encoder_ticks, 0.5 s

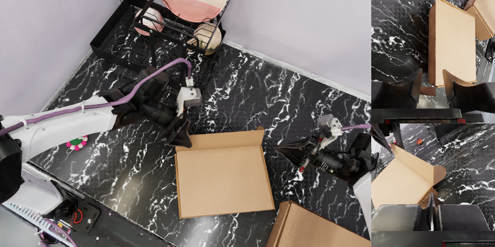R joints -4 121 83 -34 -75 -49, 419 -175 97, 15 96 -25, 90 -23 -36, 0. L joints -20 98 60 -11 45 5, 328 68 103, 21 -82 -54, -74 -49 47, 44. Camera 146 -20 750, 31 17 -94, 45 -89 -1
2005,3423,2988,1666,1197,1490,0,1825,3162,2726,1923,2558,2110,44

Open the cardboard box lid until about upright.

2005,3423,2988,1666,1198,1490,0,1799,3190,2736,1961,2540,2088,44
